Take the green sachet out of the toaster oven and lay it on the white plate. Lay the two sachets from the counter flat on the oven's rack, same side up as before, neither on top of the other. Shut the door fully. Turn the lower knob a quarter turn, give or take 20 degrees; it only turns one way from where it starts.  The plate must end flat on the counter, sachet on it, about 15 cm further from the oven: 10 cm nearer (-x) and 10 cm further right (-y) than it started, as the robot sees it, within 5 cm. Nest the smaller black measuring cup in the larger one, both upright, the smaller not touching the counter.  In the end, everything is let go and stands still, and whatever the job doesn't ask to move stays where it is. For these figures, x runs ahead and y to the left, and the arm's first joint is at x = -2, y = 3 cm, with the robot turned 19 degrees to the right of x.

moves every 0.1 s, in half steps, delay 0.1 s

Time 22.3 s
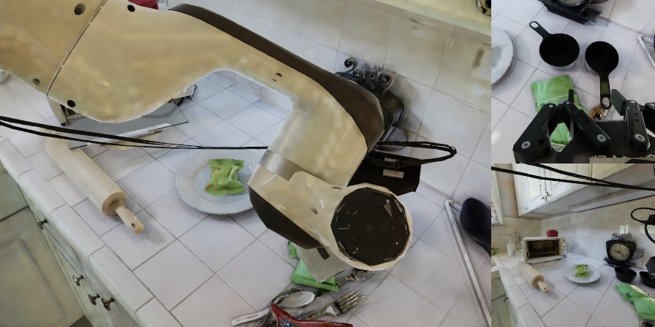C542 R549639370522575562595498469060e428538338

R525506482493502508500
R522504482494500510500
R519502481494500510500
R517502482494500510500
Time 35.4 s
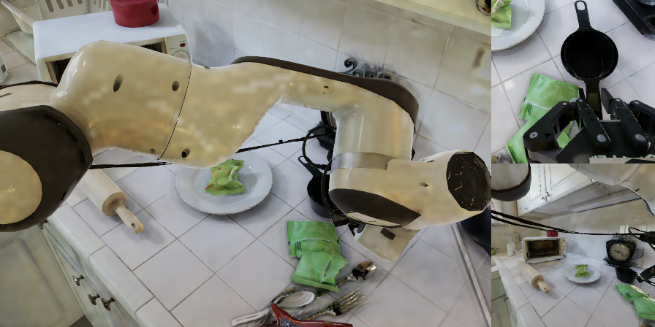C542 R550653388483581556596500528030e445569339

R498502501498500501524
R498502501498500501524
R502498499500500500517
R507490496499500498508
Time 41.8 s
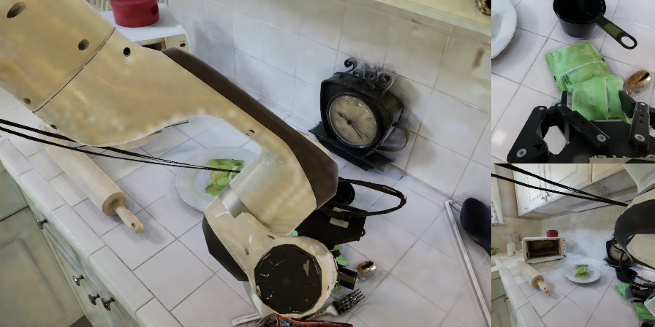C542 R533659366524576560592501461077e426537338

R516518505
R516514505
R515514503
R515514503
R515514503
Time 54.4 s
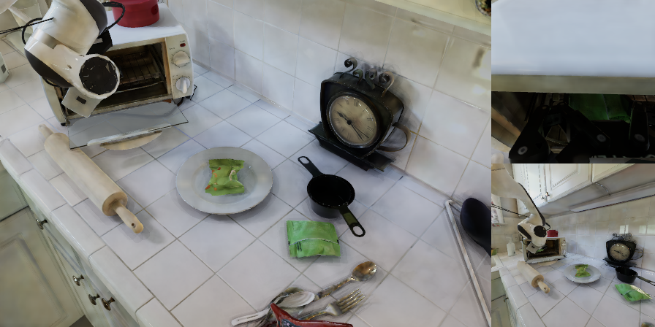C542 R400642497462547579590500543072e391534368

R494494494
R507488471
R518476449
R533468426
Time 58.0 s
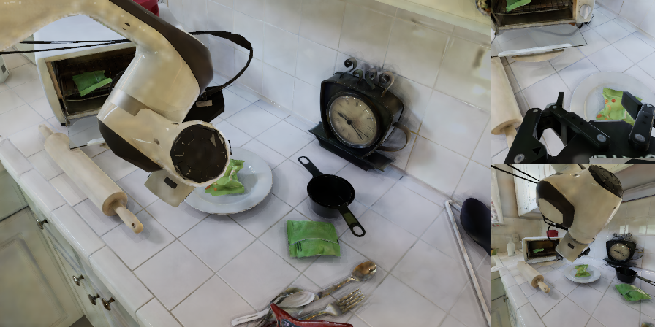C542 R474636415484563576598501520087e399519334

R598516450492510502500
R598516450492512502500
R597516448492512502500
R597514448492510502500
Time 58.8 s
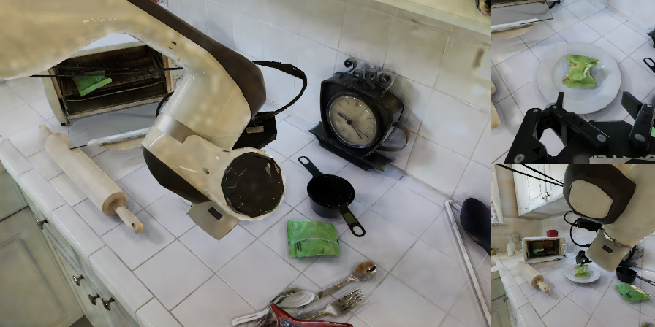C542 R497638397491568573599501511087e408522334

R600518449489510501500
R600518449491510500500
R599518447491510500500
R601518446492510502500
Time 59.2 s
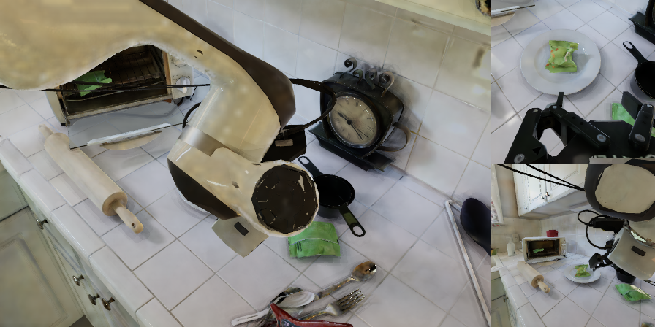C542 R508640388495571570600500506087e413525335

R600518445492510502500
R578516463493508504500
R573516466493508504500
R566516471494506501500
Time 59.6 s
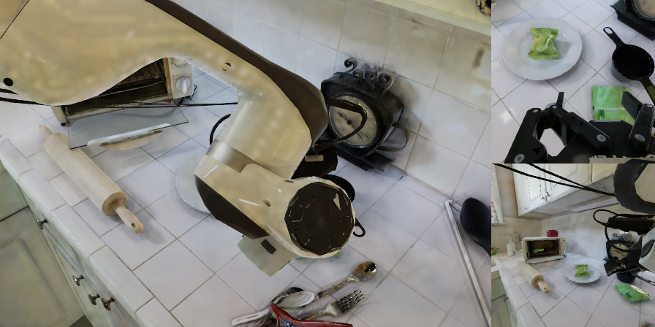C542 R518641380499573568600500502087e418529335

R566514471494506501500
R555512480495504503500
R550512480495504503500
R546512485496504502500
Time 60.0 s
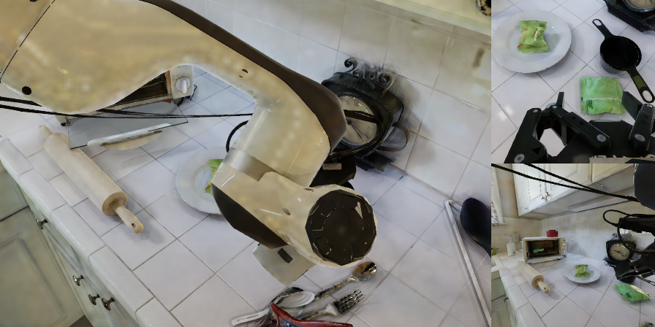C542 R524641376500574567600500500087e421531335

R544512485496504502500
R541510487496504502500
R539510488496504502500
R537510489
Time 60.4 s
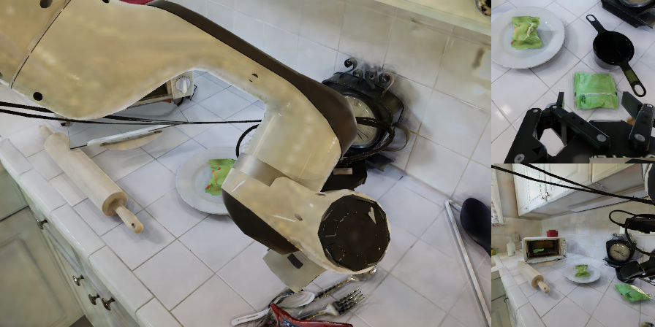C542 R528642373502575566600499498087e423533335

R536510487
R535510488497504504500
R531510490
R527508495
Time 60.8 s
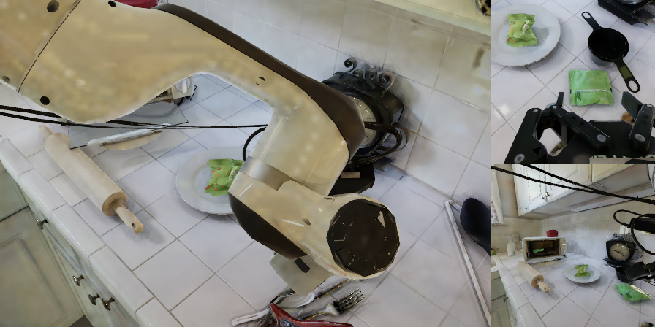C542 R530642371502575566600499497087e424534335

R522508499
R519508501
R519508501
R519508501
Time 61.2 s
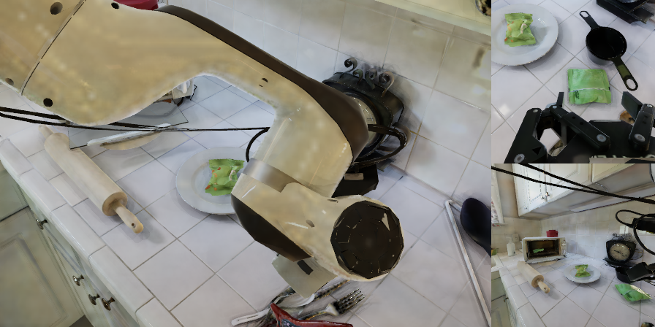C542 R531642371503576565600499497087e425535335

R516508500
R512506501
R507504501
hold
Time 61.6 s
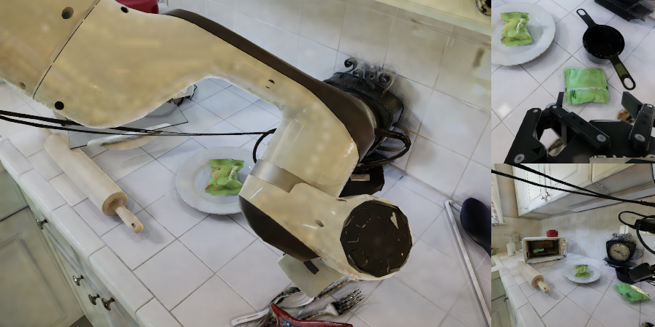C542 R533643371502576565600500496087e426536336

hold
R498496501
R497496499
R496496500
R496498500
R496498500
R496498500
R496498500
R496498500
R495518516502506499500
R495540530506512499500
R495560541508516498500
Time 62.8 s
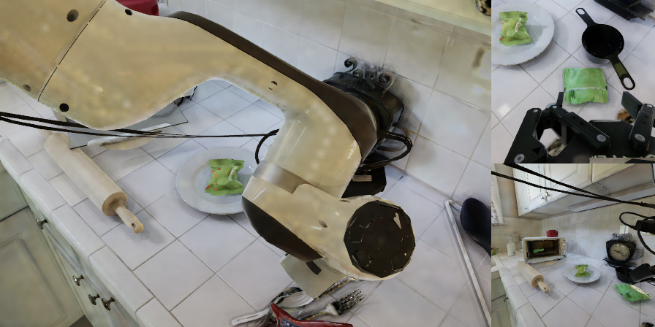C542 R533644372502576565600501496087e427537336

R501568545507520496500
R506560533504516495500
R510554524503512494500
R515546519502510492500
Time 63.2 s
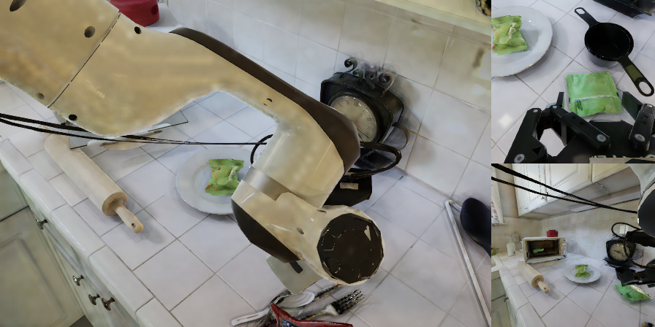C542 R531652378504574567599504489087e428538338

R516542517502508492500
R514538513500506491500
R516536512500504491500
R516532509500504491500
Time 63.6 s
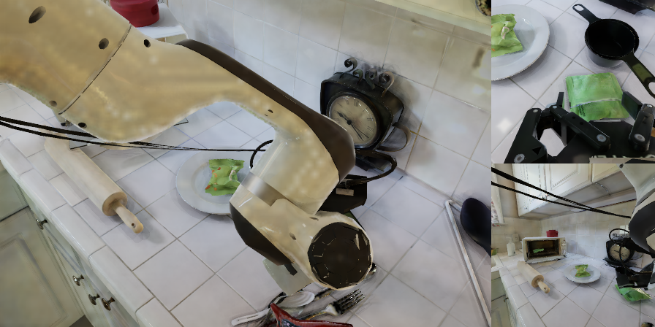C542 R531656380506573568599504487087e429540339

R517530511500504491500
R519532510498504492500
R520532512498504492500
R522530511498504492500
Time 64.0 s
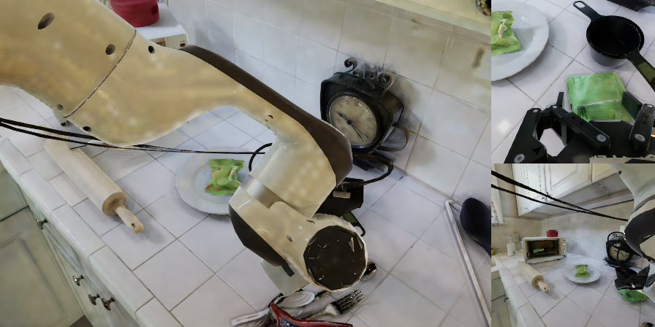C542 R531658382506573568599504486087e430542340

R523526508500502491500
R523522506500502491500
R522518502500502491500
R520516503500502491500
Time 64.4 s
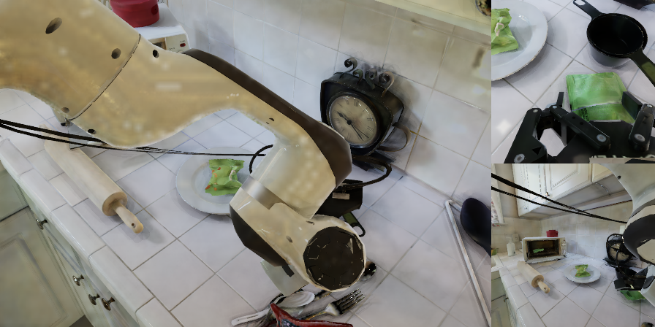C542 R531660383506573568599504486087e430543340

R519514501500504491500
R519514501498504492500
R516514500498502492500
R511512503
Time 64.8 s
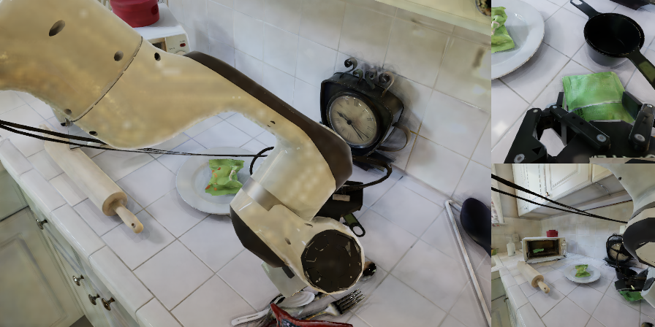C542 R532661382509572569599502485087e431543340

R506506503
hold
hold
R501496497
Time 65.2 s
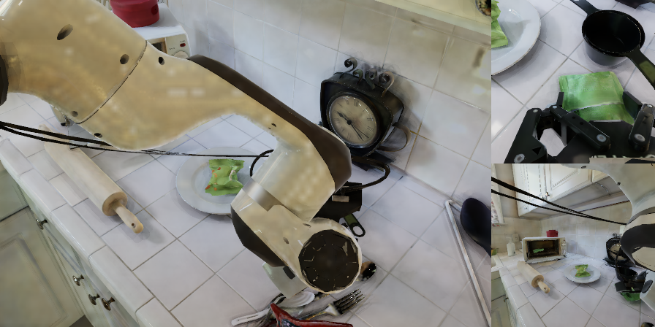C542 R533662383510573568599500485087e431544341

R498496496
R498498496
R496498497
R496498497
R496498500
R496498500
R496498500
R496498500501500502460
R496498500501500502460
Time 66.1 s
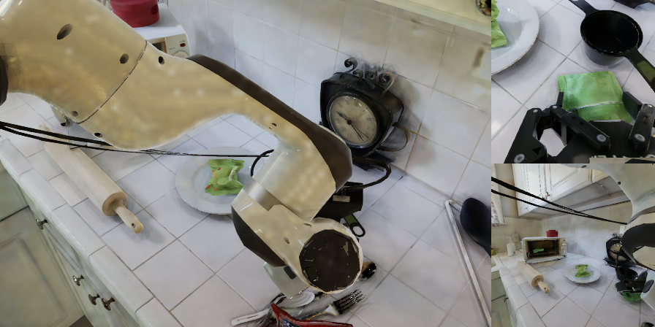C542 R534662383510573568599500485086e431544341

R496498500501500502460
R496498500501500502460
R496498500501500502460
R494500501501500502460
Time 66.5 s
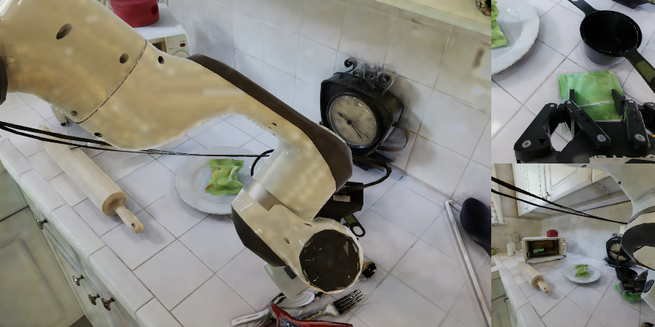C542 R534662383511573568599499485057e431544341

R496500500501500502460
R496500500501500502460
R496500500
R496500500
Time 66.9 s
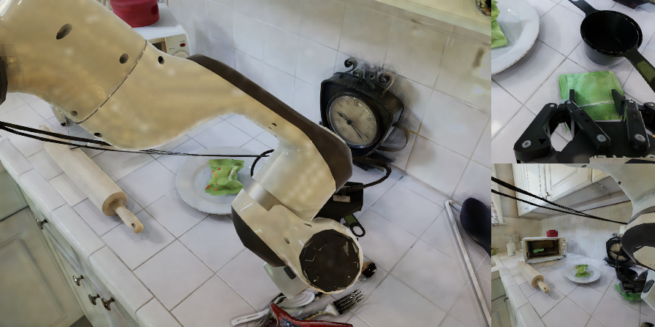C542 R534662383510573568599500485057e431544341

hold
hold
R498474496
R498446492
R494426494
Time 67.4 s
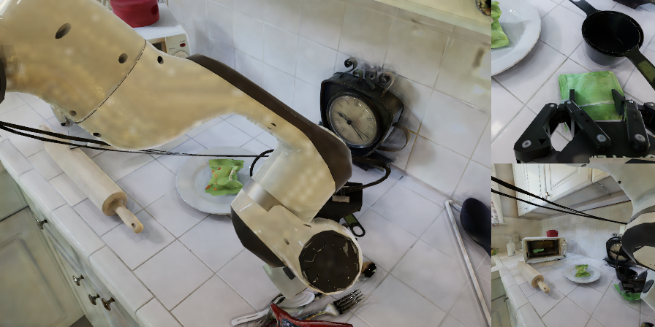C542 R533661383510572568599500485057e431543341

R487414498
R473418512499496503490
R460428526501494502490
R448442539501492502490
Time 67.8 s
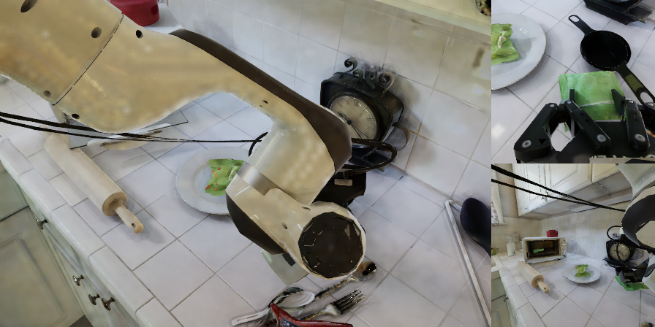C542 R532651384510571570599500485057e427538340

R441452547501490502490
R439458548501490502490
R441460547501492502490
R443464546501492502490
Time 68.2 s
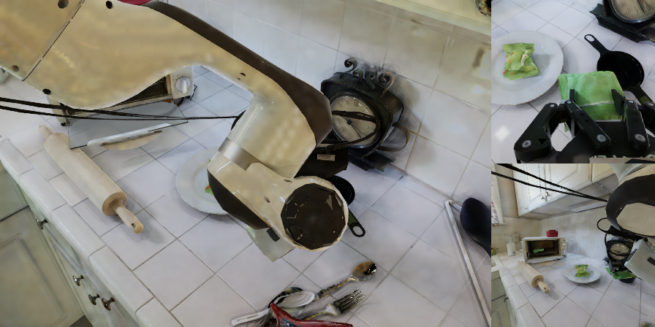C542 R525644391507569572599501489057e421533339

R445464545501492502490
R444468548500492500490
R445470550502492499490
R442474553502492499490
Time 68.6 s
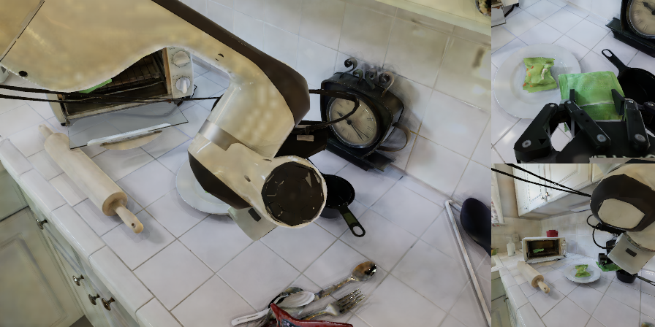C542 R516640399503567574600503494057e416529339

R441478554501492497490
R440480557503494496490
R441482559503494496490
R442486561504494495490
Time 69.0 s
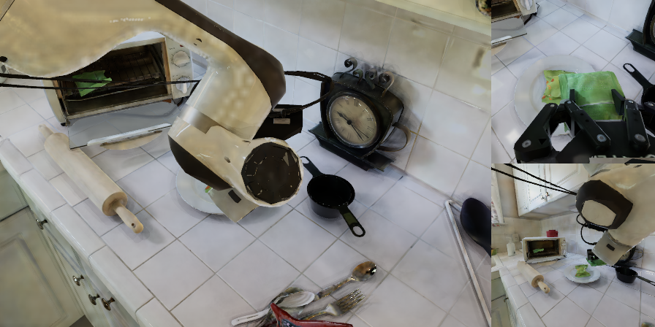C542 R507638407498565576600504499057e413527339

R443488560503494494490
R447490558505494493490
R449490557504494491490
R450490556504494491490
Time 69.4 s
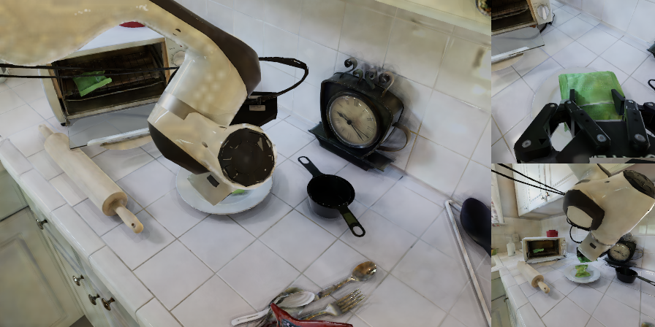C542 R494637418493563578600506504056e408525340

R452490555504494491490
R450490556504494491490
R450490556505494493490
R451490558505494493490
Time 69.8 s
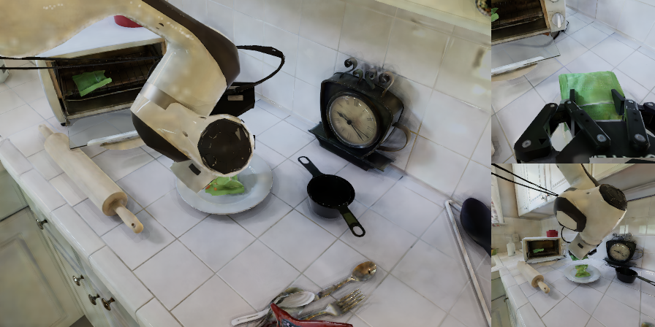C542 R484637427489560579599506509056e406524341

R453490557506494490490
R453490557506494490490
R451490558504494491490
R451492558504494491490
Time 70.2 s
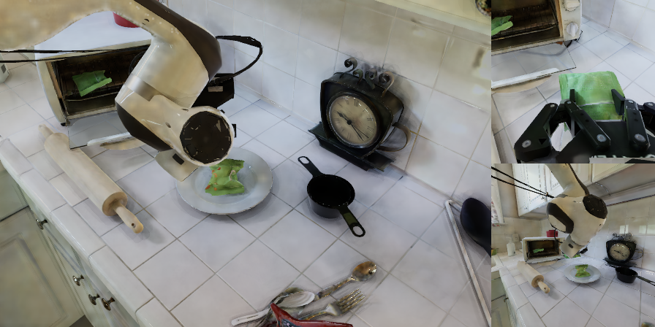C542 R476637434486557581599506513056e404523342

R452490559505494493490
R452492559505494493490
R454492558505494493490
R454492558506496490490
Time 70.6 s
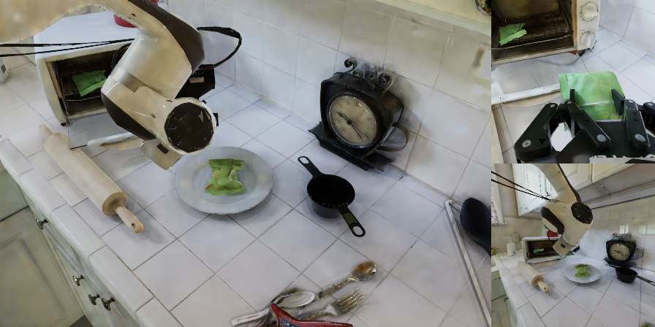C542 R465636444481554582598506518056e401523344

R455494560506496490490
R453494561504494491490
R453496561505494493490
R454496563505494493490
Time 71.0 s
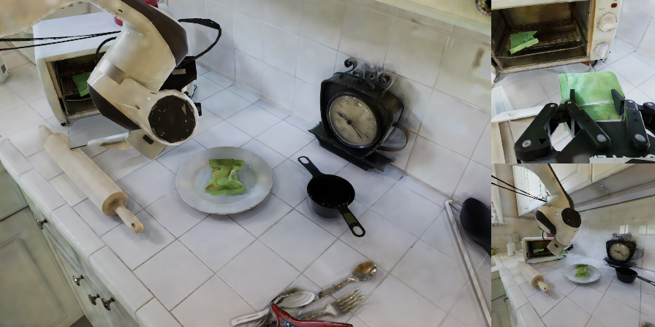C542 R455635453478551583597505523056e400523346

R457498564505494493490
R459500567505494493490
R462504570505496493490
R468506576504496491490
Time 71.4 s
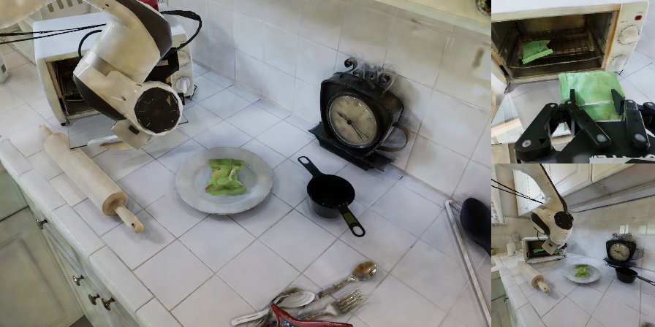C542 R444634461474548584596505527056e398523348

R471510581504496491490
R476512587502498492490
R481512592502498492490
R485514596502500492490
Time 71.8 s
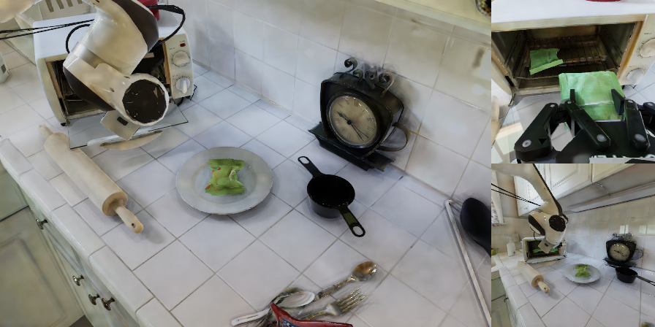C542 R436634469471547584595504531056e397524352

R489516599502500492490
R494518603501502493490
R496520604501504493490
R498520607500504496490
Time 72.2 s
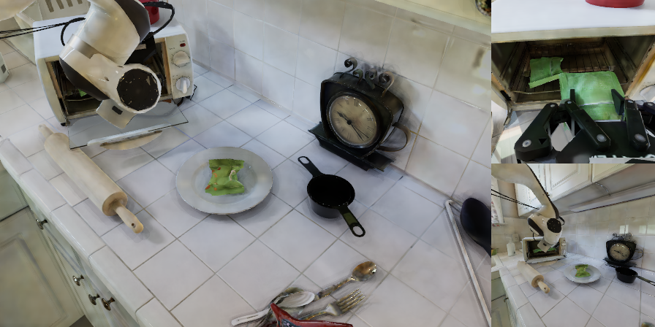C542 R430635480470546584595503533056e397528357

R499520609500504496490
R502520606500506496490
R505518599499506498490
R508518587499508498490
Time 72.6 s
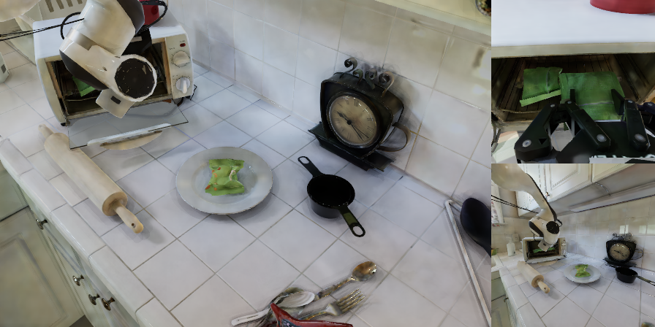C542 R426637492470546584594501534056e397532364

R511518576499508498490
R514516565499508498490
R516514555499506498490
R516514548499506498490
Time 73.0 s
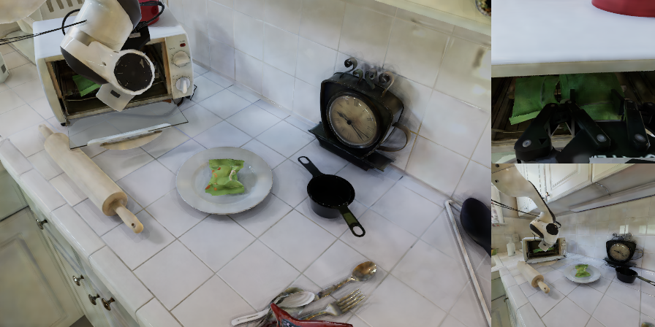C542 R424638499470546584594501533056e397536368

R516514543499506498490
R517516541497506499490
R514516540497506499490
R515516537497506499490
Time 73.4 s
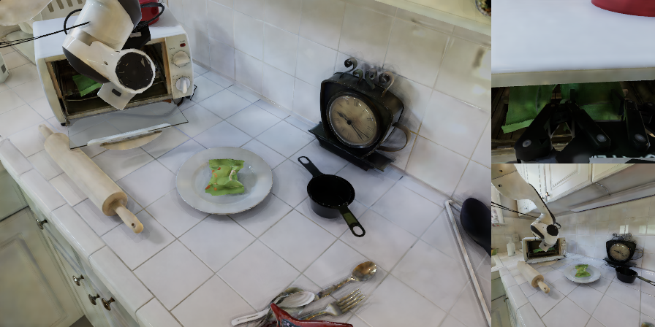C542 R423639503470546584594501533056e397539370

R515514533499506498490
R517512527499506498490
R518510525499506498490
R518506522499506498490
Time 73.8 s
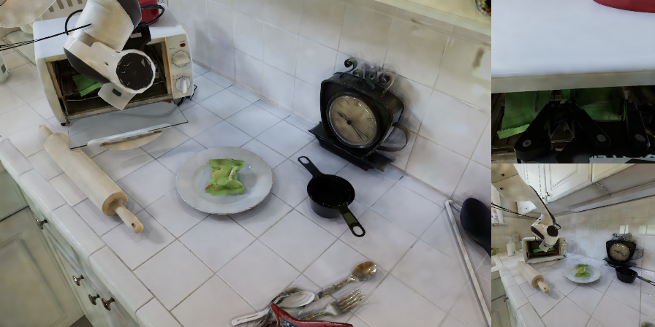C542 R423641505470546584594501533056e397540372

R518504522499506498490
R515504519
R512504514
R506504508
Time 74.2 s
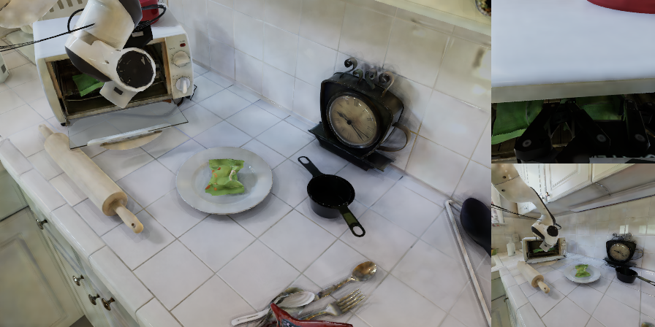C542 R425641507472546584595500531055e398542373

R505504502
R501504497
R500504496
R500502496
